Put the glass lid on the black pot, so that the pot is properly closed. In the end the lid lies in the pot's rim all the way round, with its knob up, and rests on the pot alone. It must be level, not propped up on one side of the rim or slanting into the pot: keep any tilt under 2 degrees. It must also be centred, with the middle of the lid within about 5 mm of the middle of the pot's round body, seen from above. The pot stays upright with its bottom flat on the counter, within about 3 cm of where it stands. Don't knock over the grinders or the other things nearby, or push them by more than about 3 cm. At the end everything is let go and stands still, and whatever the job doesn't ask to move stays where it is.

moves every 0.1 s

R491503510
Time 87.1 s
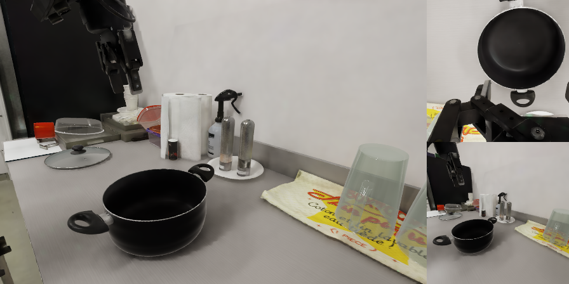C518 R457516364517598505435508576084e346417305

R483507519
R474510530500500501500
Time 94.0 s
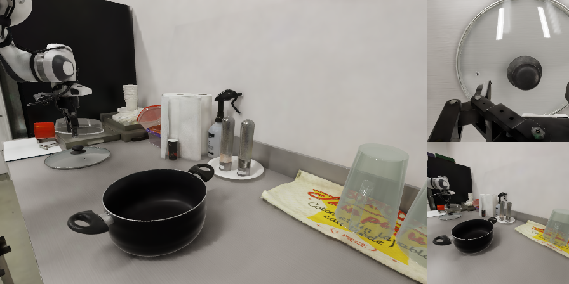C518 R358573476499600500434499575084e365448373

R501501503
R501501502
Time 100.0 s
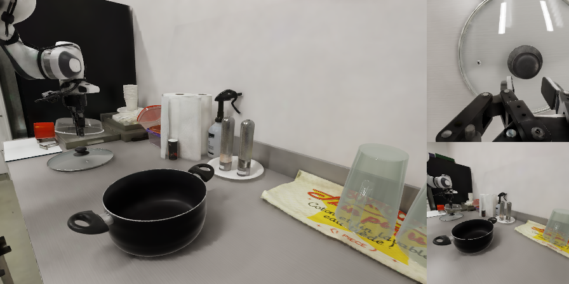C518 R367568473501600497436502577032e366445371

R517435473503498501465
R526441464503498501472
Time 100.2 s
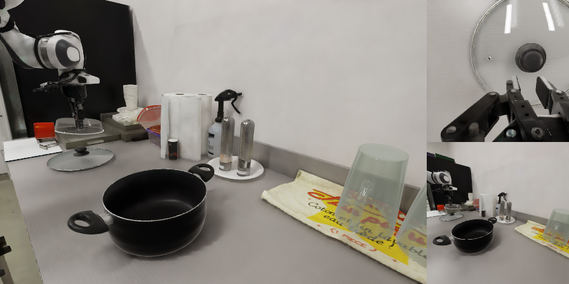C518 R370560470500600497436502577019e366440366

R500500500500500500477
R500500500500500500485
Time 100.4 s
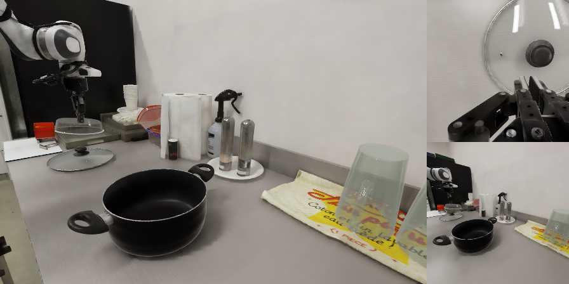C518 R372556467500600496437503577003e366437363

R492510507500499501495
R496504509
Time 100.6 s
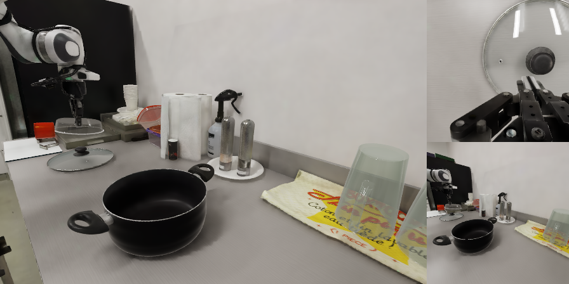C518 R371559466500600494436504577000e366438364

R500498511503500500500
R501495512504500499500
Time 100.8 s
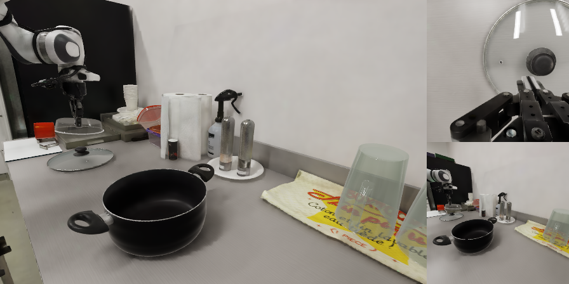C518 R371559466500600494436504577000e366438364

R500496512504500499500
R496502518505500499540
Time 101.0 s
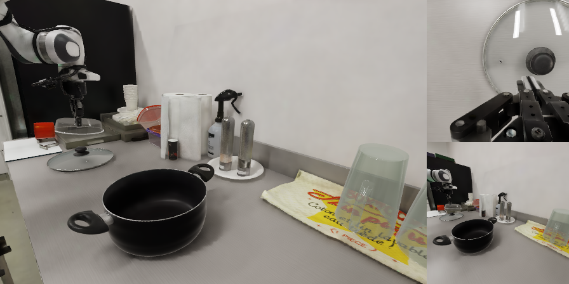C518 R371558466500600494436504577001e366438364

R491509523505500499540
R488519526506500499540
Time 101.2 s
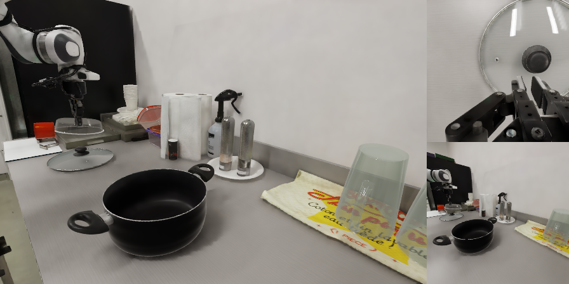C518 R369559469500600496436503577021e366440365

R487525526506499499540
R488526524505499499540
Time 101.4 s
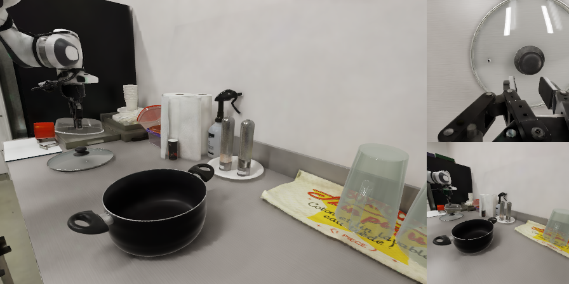C518 R367562471500600497436502577035e366441367

R492522522505500499540
R495516519505500499540
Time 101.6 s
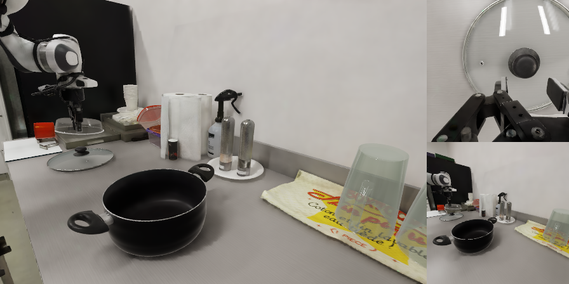C518 R365566473499600498435501576052e366443369

R498513517505500499536
R500511514504500499527
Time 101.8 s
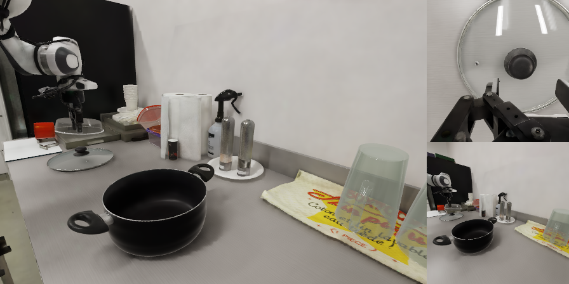C518 R364567474499600499435500576070e366445370

R501510512504500499518
R501511512504500498509
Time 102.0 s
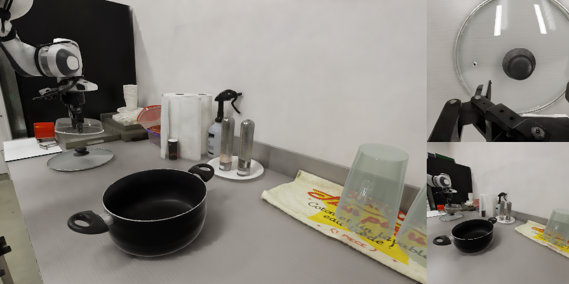C518 R364568474499600499435500576084e366445371

R501511511504500498500
R501512511504500498500
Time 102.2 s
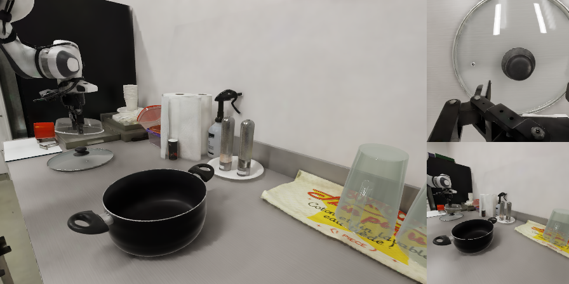C518 R364570475499600500435499576084e366446372

R501509510504500498500
R502506510504500498500
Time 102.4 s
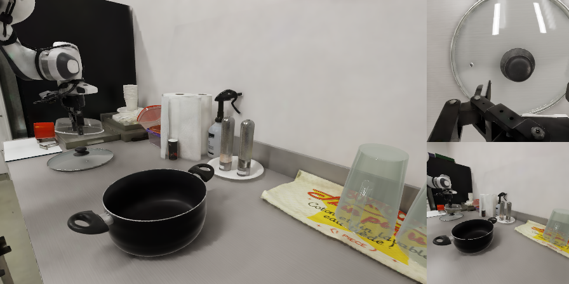C518 R364571475499600500435499576084e366447372

R502503509504500498500
R502502509503500499500
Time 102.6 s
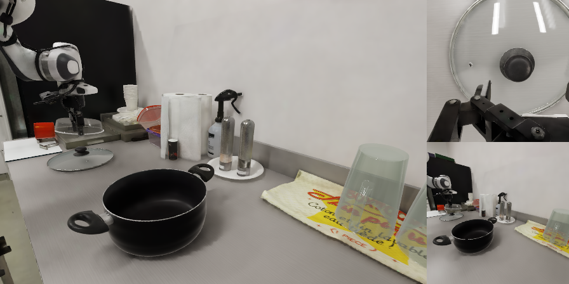C518 R364571475499600500435499576084e366447372

R502501508503500499500
R502502508503500499500
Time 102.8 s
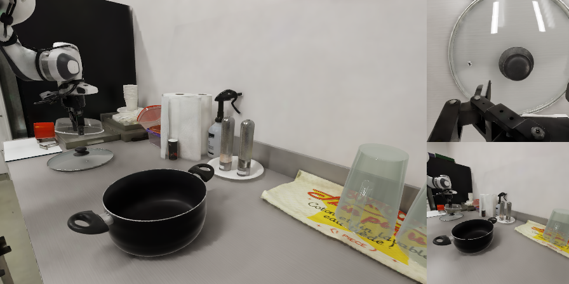C518 R364571476499600501435498576084e366447372

R502502506
R501502504
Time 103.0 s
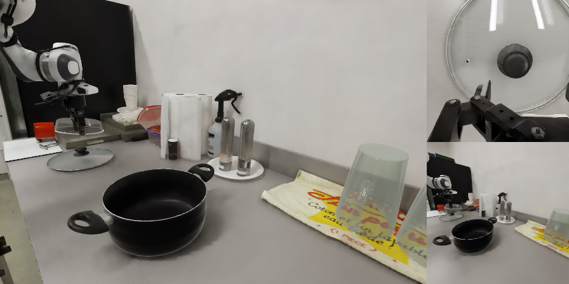C518 R364572477500600503435498576084e366447373

R500501502
hold
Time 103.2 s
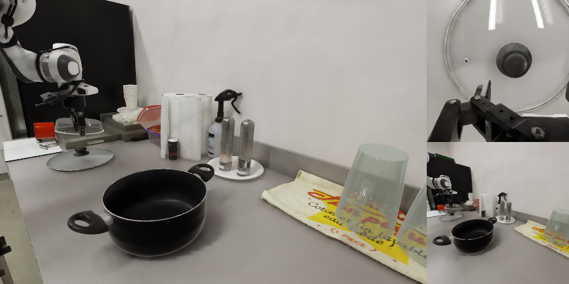C518 R364572477500600503435498576084e366447373

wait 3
R500509495
R500518492499500500500
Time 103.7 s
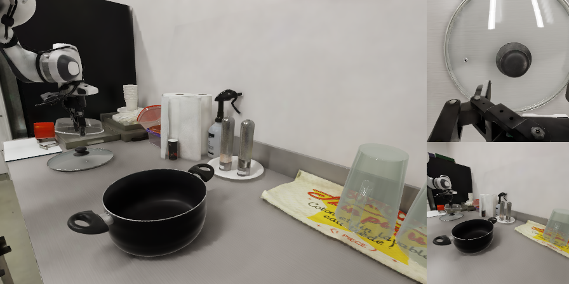C518 R364573477500600503435498576084e366448373

R500527490
R499529490498500500500
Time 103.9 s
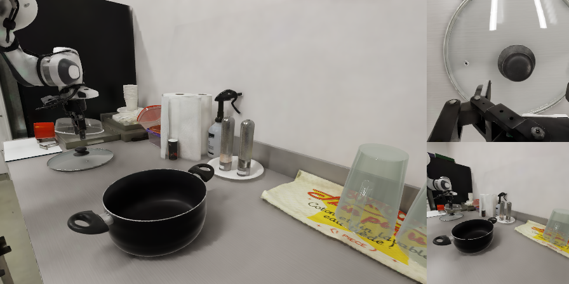C518 R365576476500600502435498576084e366449374

R499527491
R499521493
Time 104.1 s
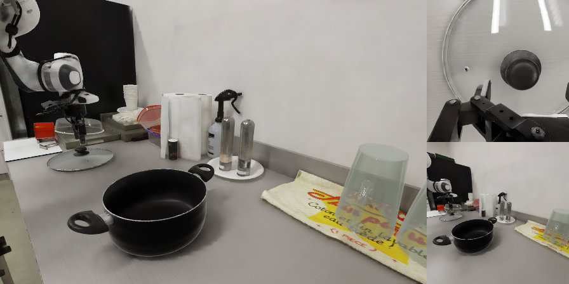C518 R365581475500600501435499576084e367451376

R499515495
R499512496
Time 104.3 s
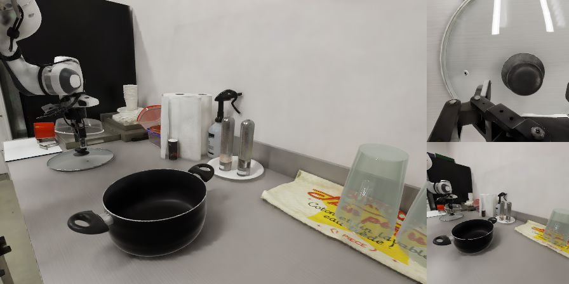C518 R365583475500600501435499576084e367452376

R499510497499500500500
R499509497
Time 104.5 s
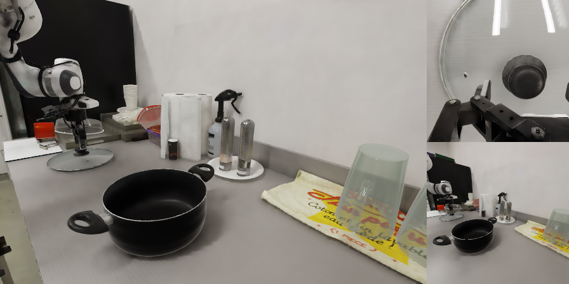C518 R364585474500600501435499576084e367453377

R499508498
R500508499
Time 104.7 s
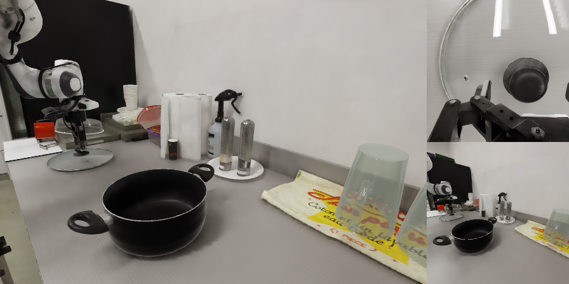C518 R364586474500600500435500576084e367453377

R500508500
R500506500
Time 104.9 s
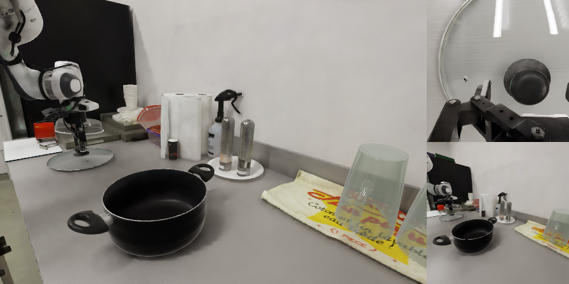C518 R364587474500600500435500576084e367454378

R500503501
hold
